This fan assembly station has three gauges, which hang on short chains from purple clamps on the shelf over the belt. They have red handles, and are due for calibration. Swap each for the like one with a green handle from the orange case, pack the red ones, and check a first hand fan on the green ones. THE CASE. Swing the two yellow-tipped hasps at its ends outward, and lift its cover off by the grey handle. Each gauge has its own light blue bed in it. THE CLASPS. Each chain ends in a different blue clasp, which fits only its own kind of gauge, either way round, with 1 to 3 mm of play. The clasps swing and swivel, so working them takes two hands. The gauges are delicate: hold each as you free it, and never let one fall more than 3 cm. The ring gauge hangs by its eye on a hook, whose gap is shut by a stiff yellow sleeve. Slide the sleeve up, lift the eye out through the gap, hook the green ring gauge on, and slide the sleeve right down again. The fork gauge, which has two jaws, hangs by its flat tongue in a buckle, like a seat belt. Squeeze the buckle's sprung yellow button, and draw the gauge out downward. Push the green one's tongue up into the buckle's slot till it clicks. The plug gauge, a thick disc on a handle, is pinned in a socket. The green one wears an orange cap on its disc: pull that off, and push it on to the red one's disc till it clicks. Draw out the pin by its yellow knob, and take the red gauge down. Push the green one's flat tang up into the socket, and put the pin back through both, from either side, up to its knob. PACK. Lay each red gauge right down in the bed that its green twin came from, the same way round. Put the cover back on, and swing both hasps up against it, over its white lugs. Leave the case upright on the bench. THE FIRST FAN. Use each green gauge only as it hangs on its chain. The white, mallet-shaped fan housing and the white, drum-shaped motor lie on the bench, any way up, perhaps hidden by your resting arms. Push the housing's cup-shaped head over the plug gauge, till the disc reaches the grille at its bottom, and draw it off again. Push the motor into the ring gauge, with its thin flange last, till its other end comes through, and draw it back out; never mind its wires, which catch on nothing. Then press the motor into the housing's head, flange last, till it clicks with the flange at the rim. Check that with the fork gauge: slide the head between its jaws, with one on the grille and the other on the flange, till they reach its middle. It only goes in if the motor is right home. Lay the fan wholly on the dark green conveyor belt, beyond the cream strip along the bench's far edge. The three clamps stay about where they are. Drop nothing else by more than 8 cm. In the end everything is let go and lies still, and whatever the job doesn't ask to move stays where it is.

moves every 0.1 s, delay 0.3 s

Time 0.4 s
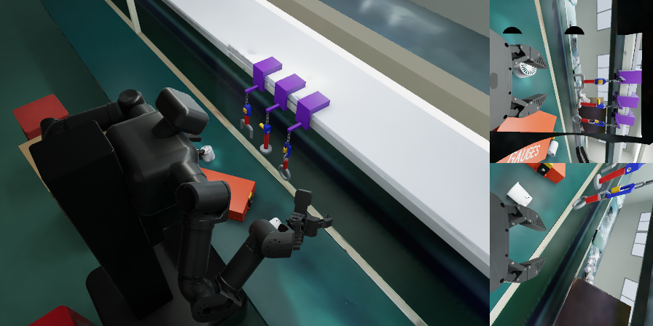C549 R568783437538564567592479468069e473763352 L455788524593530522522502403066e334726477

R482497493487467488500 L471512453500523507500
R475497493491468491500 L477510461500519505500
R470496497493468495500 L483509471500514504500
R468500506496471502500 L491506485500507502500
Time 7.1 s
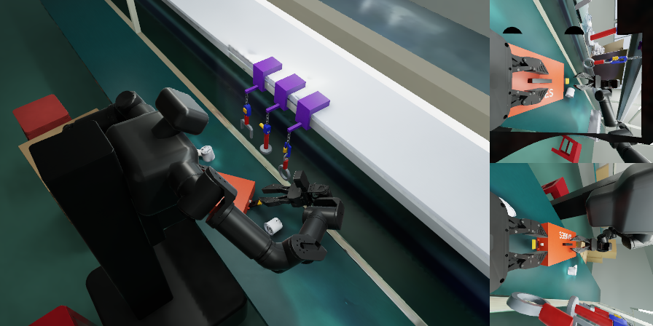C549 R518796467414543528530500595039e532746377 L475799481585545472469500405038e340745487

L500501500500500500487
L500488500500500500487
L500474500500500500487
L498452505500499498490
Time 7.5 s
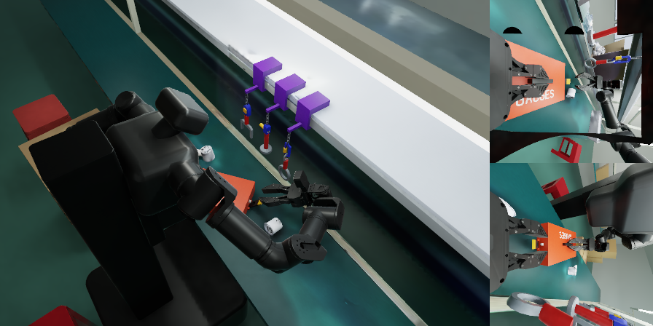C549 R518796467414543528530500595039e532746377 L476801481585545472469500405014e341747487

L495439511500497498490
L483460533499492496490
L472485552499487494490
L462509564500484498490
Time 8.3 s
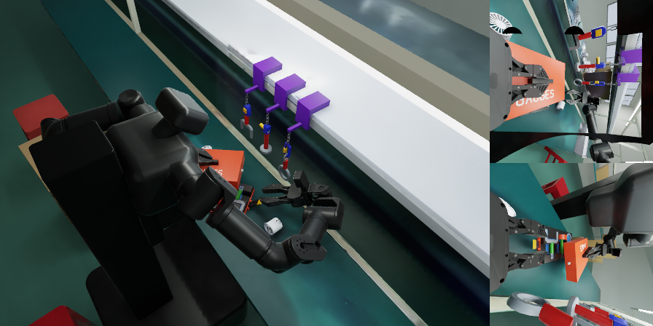C549 R518796467414543528530500595039e532746377 L464781502592538488488498401014e335727476

L470498564496496500490e494495530
L474496565497500502490e493495545
L475497564496504505490
L477505565499497505490
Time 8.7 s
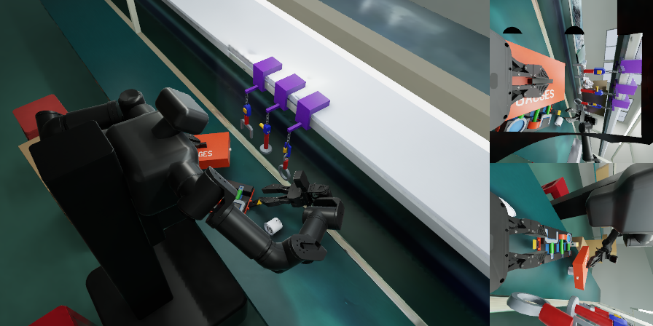C549 R518796467414543528530500595039e532746377 L450782527594535499502492400014e333723481

L477512567503490505490
L475521563503484504490
L476524562506480504490
L477527555506480504490
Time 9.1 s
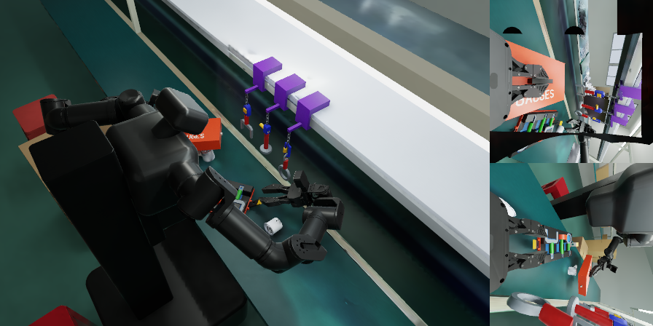C549 R518796467414543528530500595039e532746377 L440783553592540500505488401014e331723496

L479525551506481503490
L485522536504486502490
L491520521502492501490
L497519510501496500490
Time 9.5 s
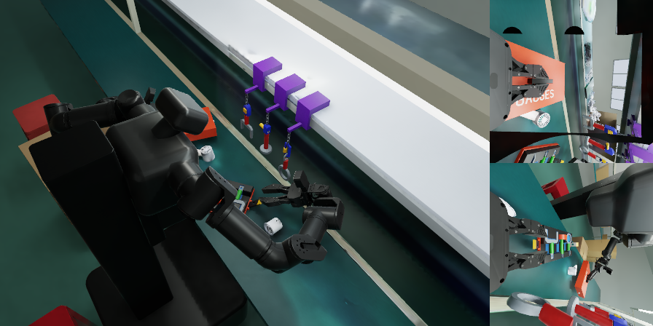C549 R518796467414543528530500595039e532746377 L430794577585545527532496405014e333729497

L500519504
L502510501
L501502502
hold
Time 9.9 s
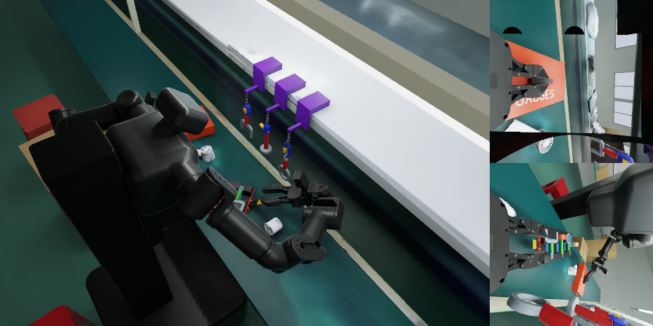C549 R518796467414543528530500595039e532746377 L426803585580546538543499409014e334735498

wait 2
R502498499509504499500 L500499501500500500527
R505497499519508498500 L500499501500500500527
R507499495523510498500 L503481496501502500522
R506499495525510499500 L507463492502503500509
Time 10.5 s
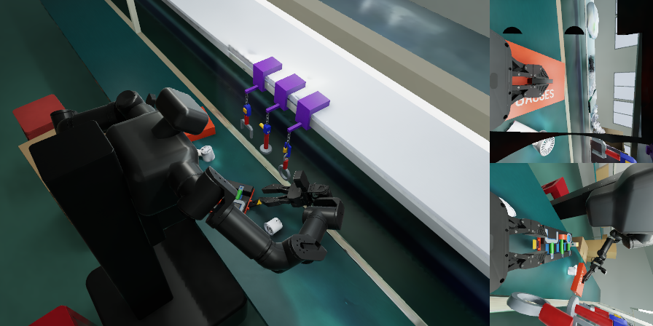C549 R518795468414542530531497595039e532747376 L426805585581545538543499410015e335737498

R506498495524512499500 L524463474505509499496
R506497497523514498500 L538473457508515499500
R506494495521515498500 L544478449508517497494
R505493495519516499500 L543479448507517497500
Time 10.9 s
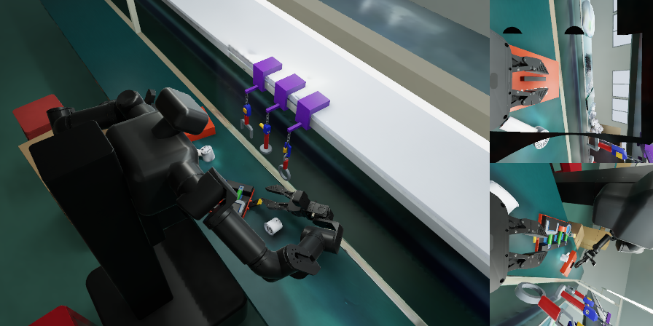C549 R521793467422530554543464582039e526750371 L430796582582544535539502408038e334733497

R504492495517518499500 L541481445504517495500
R504491496515520499500 L540481443502516493500
R504489495513521500500 L536485441498514492500
R504486494512522501500 L534485439496513491500
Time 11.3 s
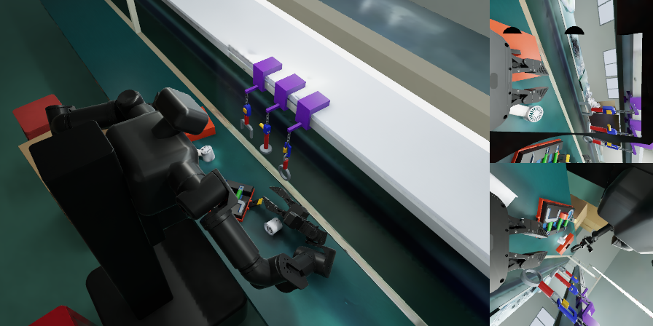C549 R524789466438511578558440555039e518756367 L447786563590538520516512402033e333731497

R503485494510522502500 L531487437493512490500
R505485495509522504500 L529487435491512488500
R507484498507522508500e440511486 L530488436490512488500
R509483501505522512500e439507488 L532488439490511489500
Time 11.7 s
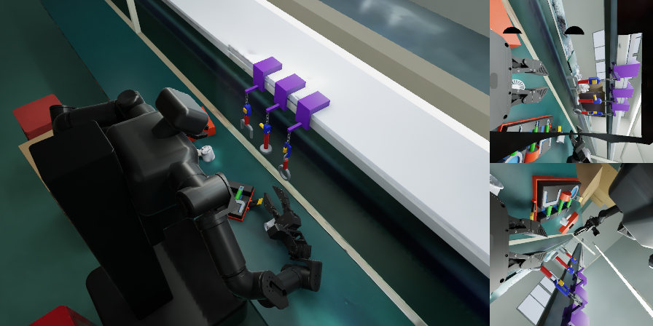C549 R526784465465495594570432522039e504760359 L461780539596527500498509400032e334733499

R512482506502519520500 L538485444492510490500
R513483510499514527500 L544481449493509491500
R512484515497508532500 L551475458495507492500
R511486519495503534500 L556473465497506494500
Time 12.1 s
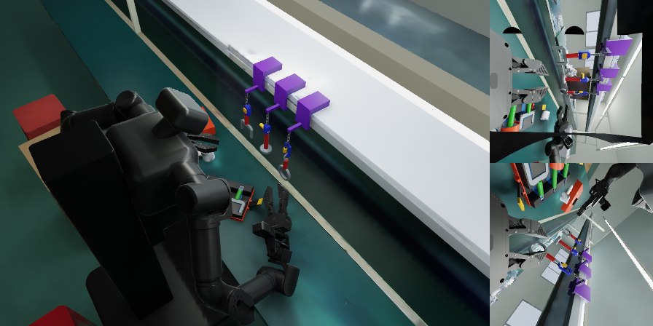C549 R532777467502485599584447490039e483762351 L477775511598508480481497402032e340745502

R508487518495501529500 L559469474500505495500
R506488515496500524500 L561467481502504496500
R502493508498500512500 L562466485503503497500
R499495502e499501500 L562465487504503497500
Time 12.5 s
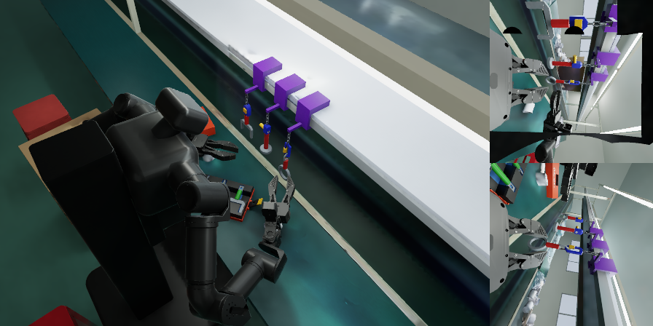C549 R539772473516495599598486484039e479755344 L496768498596501473473494404032e352760506

L556468489504503497500
L549473491503502498500
L527485495
L508493498
